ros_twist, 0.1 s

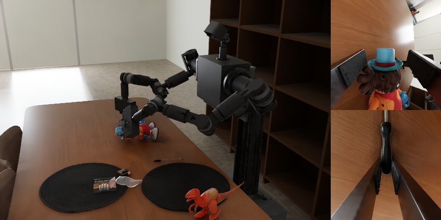R 491 -318 14, 0 -1 -100, -43 90 -1, 15. L 583 -44 101, 32 -75 -58, -13 -64 76, 68. Camera 946 1679 845, -32 -88 -34, -94 34 0

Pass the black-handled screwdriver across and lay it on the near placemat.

right_twist: {linear: {x: -0.001, y: 0.002, z: -0.006}, angular: {x: -0.01, y: -0.05, z: 0.04}}
right_gripper: {position: 0.006}
left_twist: {linear: {x: 0.001, y: 0.014, z: 0.003}, angular: {x: 0.00, y: 0.00, z: 0.00}}
left_gripper: {position: 0.068}
